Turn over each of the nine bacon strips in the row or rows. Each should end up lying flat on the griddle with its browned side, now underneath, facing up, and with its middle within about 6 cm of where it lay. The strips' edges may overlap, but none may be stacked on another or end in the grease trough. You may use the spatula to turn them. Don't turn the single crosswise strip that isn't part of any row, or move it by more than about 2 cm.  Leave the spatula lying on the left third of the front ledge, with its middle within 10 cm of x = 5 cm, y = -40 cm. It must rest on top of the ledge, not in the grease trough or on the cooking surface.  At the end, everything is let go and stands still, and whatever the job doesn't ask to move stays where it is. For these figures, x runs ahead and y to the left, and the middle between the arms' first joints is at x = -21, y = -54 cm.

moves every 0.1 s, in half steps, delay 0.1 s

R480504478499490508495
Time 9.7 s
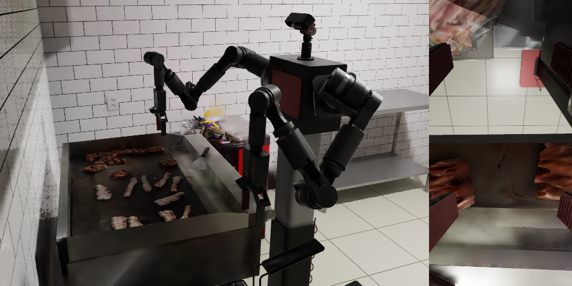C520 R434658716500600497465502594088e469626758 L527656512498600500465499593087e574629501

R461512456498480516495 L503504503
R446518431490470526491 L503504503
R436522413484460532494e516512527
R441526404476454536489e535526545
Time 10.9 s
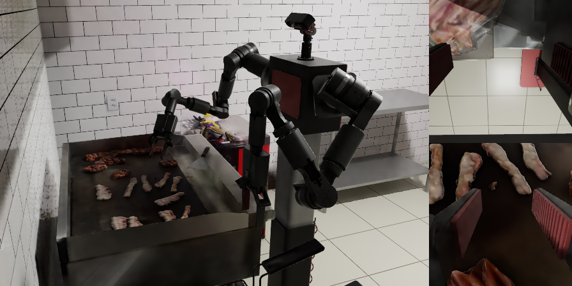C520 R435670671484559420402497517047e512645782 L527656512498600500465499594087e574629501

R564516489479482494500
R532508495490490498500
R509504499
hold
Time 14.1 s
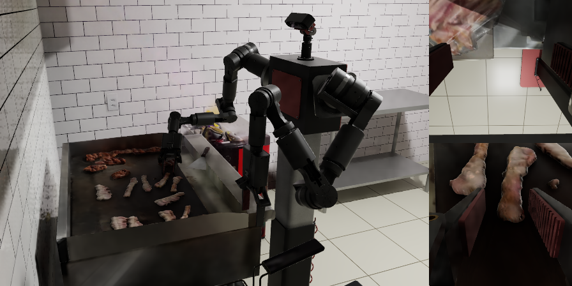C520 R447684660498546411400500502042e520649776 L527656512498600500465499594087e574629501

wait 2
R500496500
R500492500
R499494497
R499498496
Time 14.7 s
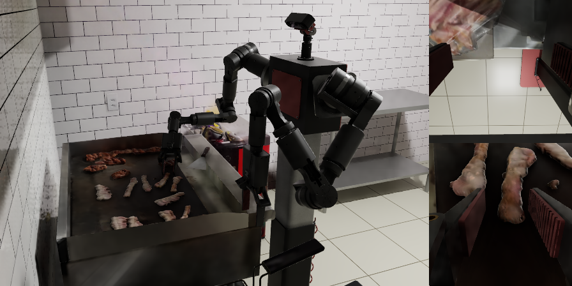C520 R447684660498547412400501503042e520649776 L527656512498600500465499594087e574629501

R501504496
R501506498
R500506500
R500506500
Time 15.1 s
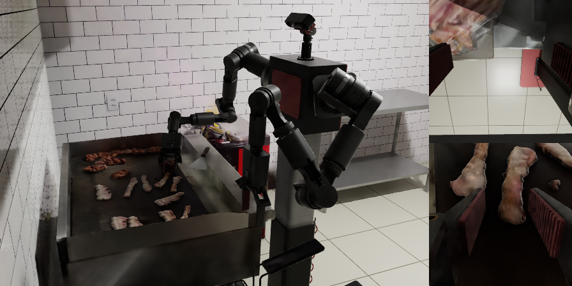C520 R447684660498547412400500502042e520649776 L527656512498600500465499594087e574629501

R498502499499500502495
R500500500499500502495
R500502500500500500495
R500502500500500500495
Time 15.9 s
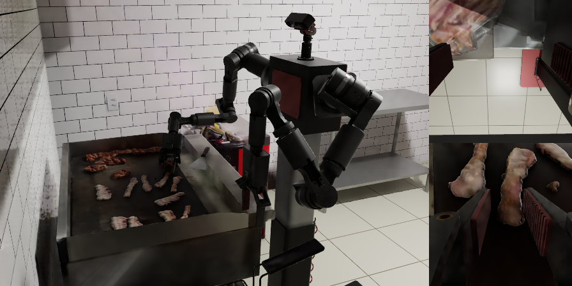C520 R447684660498546411400500502031e520649776 L527656512498600500465499594087e574629501

R500502500500500500495
R499502502500500500495
R499502502500500500495
R500502500500500500495
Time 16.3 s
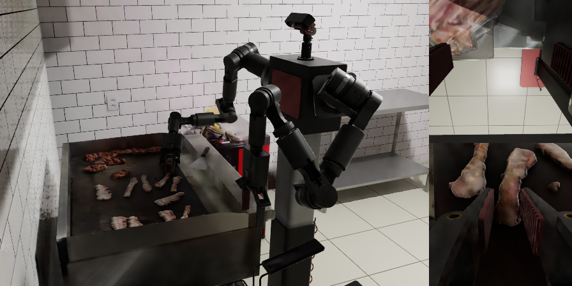C520 R447684660498546411400500502025e520649776 L527656512498600500465499594087e574629501

R500502500500500500495
R499502502500500500495
R499502502502500501508
hold
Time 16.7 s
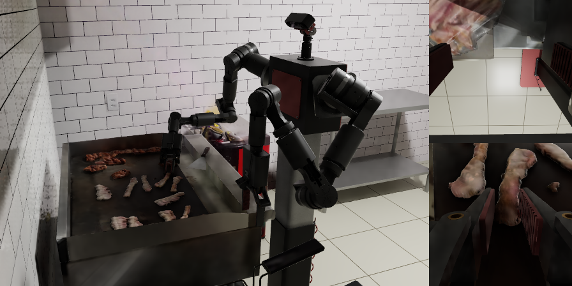C520 R447684660498546411400500502024e521649776 L527656512498600500465499594087e574629501

hold
hold
hold
R500488500499504496500
R500472500500506489500
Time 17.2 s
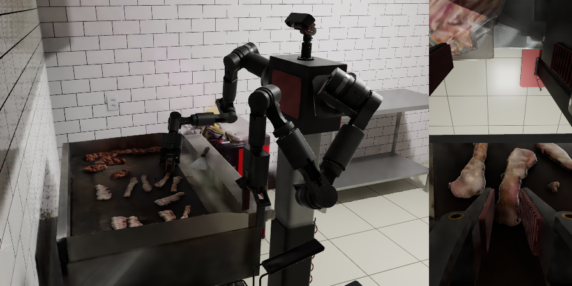C520 R447684660498547412400501503024e521649776 L527656512498600500465499594087e574629501

R499464497496520464500
R498460495493536442500
R497452490491546426500
R497448490489552415500
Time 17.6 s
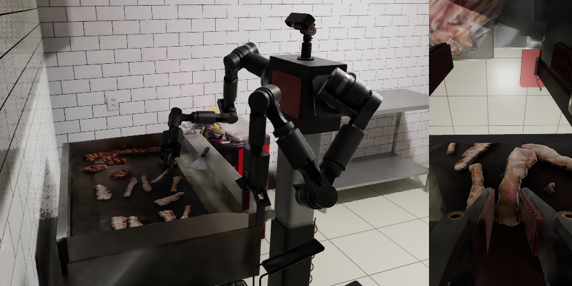C520 R447677659495545411410536523024e522650774 L527656512498600500465499594087e574629501

R497448490487552412500
R495450490485550412500
R495452490484550411500
R495454490484550411500
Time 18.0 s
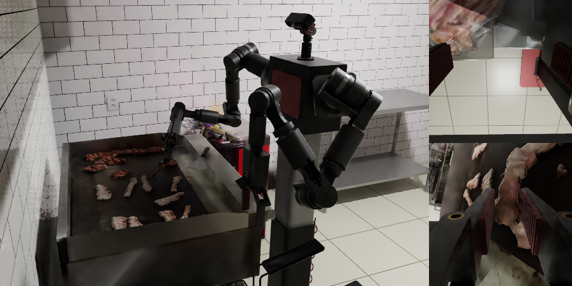C520 R446666657490542410471585543024e527652766 L527656512498600500465499594087e574629501

R495460490481550412500e528510436
R495464490479550411500e530508436
R495474490478548409500
R495482490475546410500
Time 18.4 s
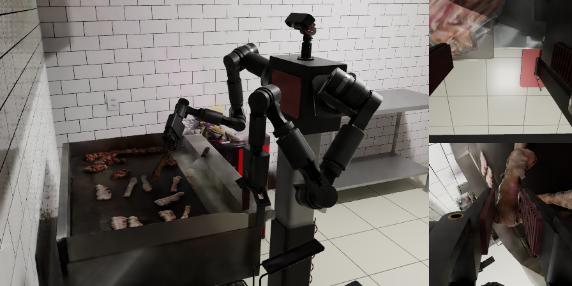C520 R445659655483539409550582526024e533654754 L527656512498600500465499594087e574629501

R495494490474546409500
R495504490474546409500e536496473
R498512489476540421500e534496493
R500520494481532436500
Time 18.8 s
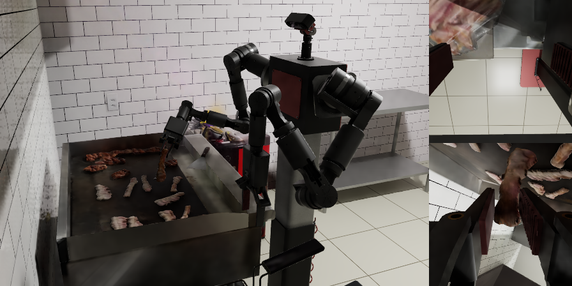C520 R444658653477535409595529487024e539654744 L527656512498600500465499594087e574629501

R501528498485520458500
R501534503492510480500e518498526
R505538515500504489500e511502557
R510540525
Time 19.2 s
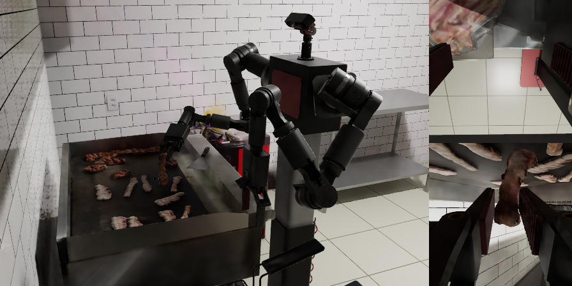C520 R444664653474534410596500473024e544653744 L527656512498600500465499594087e574629501

R507544526510500497500
R507548526515502495500e497498561
R506550524518500496500e487498572
R509552522523498496500
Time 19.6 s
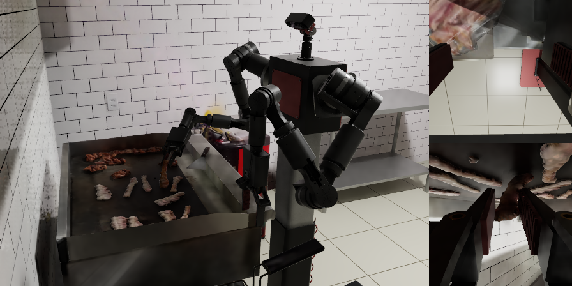C520 R445674658475542413596499472022e544653754 L527656512498600500465499594087e574629501

R505540515521498495508
R504532508517498495500e476498532
R501514503509500499518e483498528
R501504503503498503518
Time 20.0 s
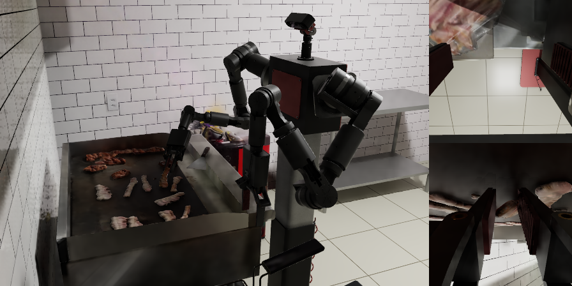C520 R446682661477554419596499473023e540653761 L527656512498600500465499594087e574629501

R500500500499498502513
hold
hold
hold
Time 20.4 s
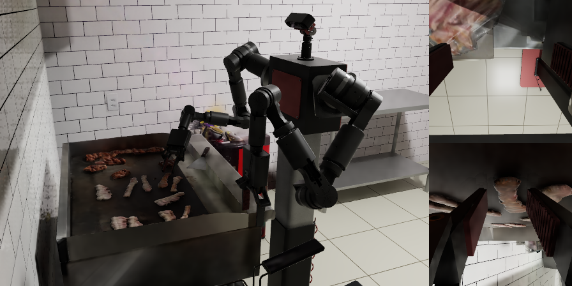C520 R446682661477554419596500473038e539653763 L527656512498600500465499594087e574629501

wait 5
R494476498506486519500
R488452498510470538500
R480456497512452555500
R475468497514442571500
R474476497514442573500
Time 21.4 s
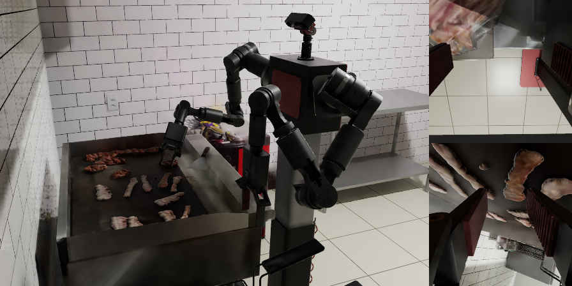C520 R443674661482553417594535502038e528651770 L527656512498600500465499594087e574629501

R474478497512442572500
R473480499510442572500
R473482499508444571500e435480515
R474488497506444572500e443482505
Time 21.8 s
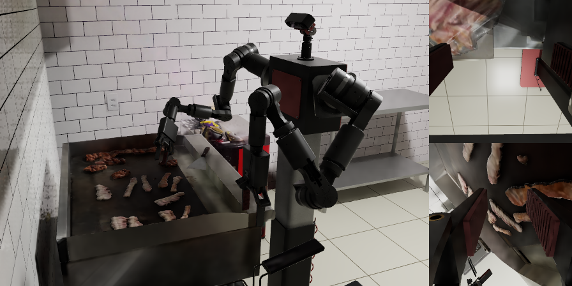C520 R438669660489552415548577541038e512647778 L527656512498600500465499594087e574629501

R472492494503444573500
R472498496503444573500
R474502497501446573500
R474508497499446572500
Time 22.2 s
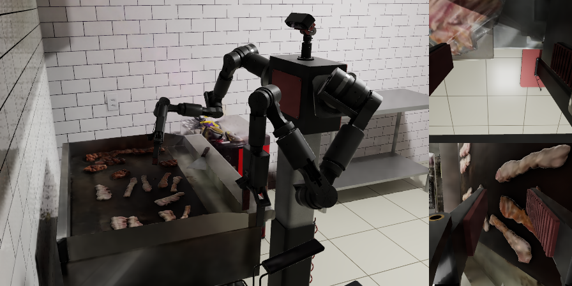C520 R432668659497550413476584549038e501643779 L527656512498600500465499594087e574629501

R474512495497446571500
R472516494495446573500
R472520496492446574500
R472524496490448573500e461488462
